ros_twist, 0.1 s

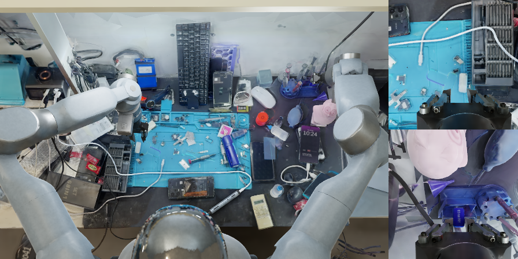R 704 -498 75, 44 1 -90, -1 100 1, 22. L 469 171 55, -11 -2 -99, 7 100 -2, 31. Camera 14 -15 1269, 38 -1 -93, -1 -100 1

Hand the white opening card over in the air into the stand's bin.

right_twist: {linear: {x: 0.011, y: -0.002, z: -0.015}, angular: {x: -0.04, y: 0.01, z: 0.06}}
right_gripper: {position: 0.011}
left_twist: {linear: {x: -0.013, y: 0.012, z: -0.020}, angular: {x: 0.04, y: 0.04, z: -0.08}}
left_gripper: {position: 0.031}
